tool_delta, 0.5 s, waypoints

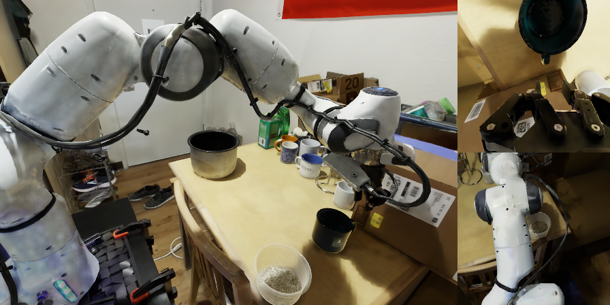R 418 430 512, 24 97 6, -23 0 97, 41. Camera 573, 2 47 88, 100 -3 0

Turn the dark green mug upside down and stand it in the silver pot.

R524500553500500500499
